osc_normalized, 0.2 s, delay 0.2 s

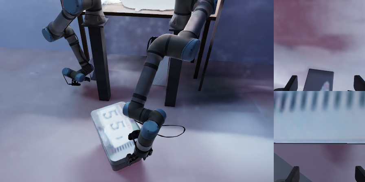R -781 -97 248, 6 21 -98, 55 -82 -14, 87. L 148 537 74, 61 -23 -76, 15 97 -18, 88. Camera -1375 -175 1230, 77 10 -63, 13 -99 0

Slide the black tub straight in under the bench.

[0.068, 0.069, 0.004, -0.012, 0.000, -0.020, -1.00, 0.000, 0.000, 0.000, 0.000, 0.000, 0.000, -1.00]
